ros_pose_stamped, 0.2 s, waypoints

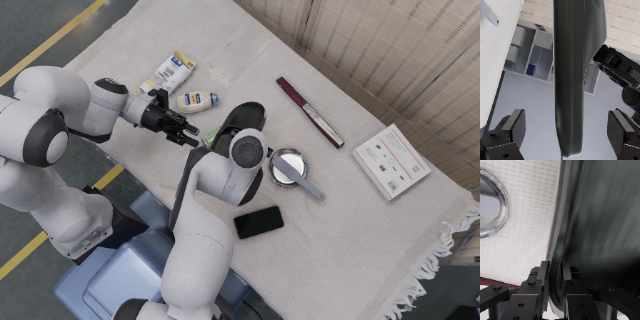R 492 -13 252, 30 20 -93, -25 96 13, 8. L 389 122 240, 28 -96 0, 25 8 96, 61. Camera 206 -235 1460, 18 17 -97, 68 -74 0
right_pose: {position: {x: 0.4918, y: -0.0131, z: 0.2515}, orientation: {x: -0.115, y: 0.977, z: 0.084, w: 0.162}}
right_gripper: {position: 0.0085}
left_pose: {position: {x: 0.3890, y: 0.1218, z: 0.2397}, orientation: {x: 0.679, y: 0.192, z: 0.007, w: 0.708}}
left_gripper: {position: 0.0610}

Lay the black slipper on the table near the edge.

right_pose: {position: {x: 0.4918, y: -0.0131, z: 0.2515}, orientation: {x: -0.115, y: 0.976, z: 0.084, w: 0.162}}
right_gripper: {position: 0.0005}
left_pose: {position: {x: 0.4016, y: 0.0885, z: 0.2434}, orientation: {x: 0.691, y: 0.190, z: -0.009, w: 0.697}}
